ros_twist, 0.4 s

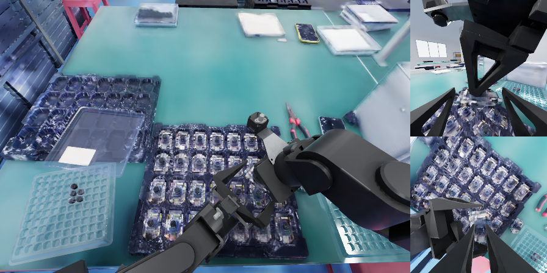R 483 -151 148, 28 20 -94, 57 -82 0, 20. L 480 -151 131, 63 -73 26, -75 -66 -1, 87. Camera 330 -21 518, 55 -4 -83, -2 -100 3

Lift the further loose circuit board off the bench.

right_twist: {linear: {x: 0.000, y: 0.000, z: 0.000}, angular: {x: 0.00, y: 0.00, z: 0.00}}
right_gripper: {position: 0.008}
left_twist: {linear: {x: 0.000, y: 0.001, z: 0.000}, angular: {x: 0.00, y: 0.00, z: 0.00}}
left_gripper: {position: 0.088}
